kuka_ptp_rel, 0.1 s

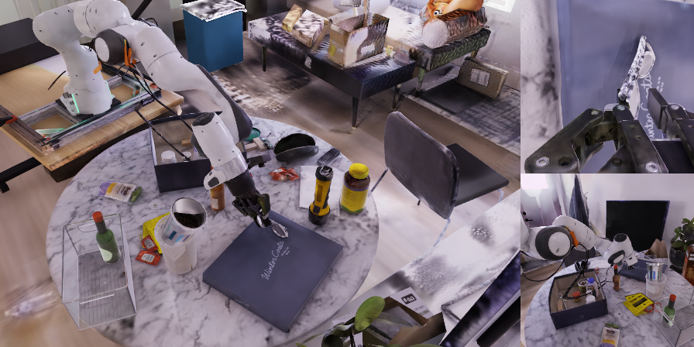R joints 5 72 -9 -57 34 161 57, 890 -16 77, 55 8 -83, 82 11 56, 26. Camera 1427 -648 972, -50 57 -65, 75 66 0

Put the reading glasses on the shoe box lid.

PTP_REL {A1 0.02, A2 0.88, A3 -0.64, A4 1.58, A5 -0.52, A6 -1.49, A7 1.14}
GRIP(25.0)
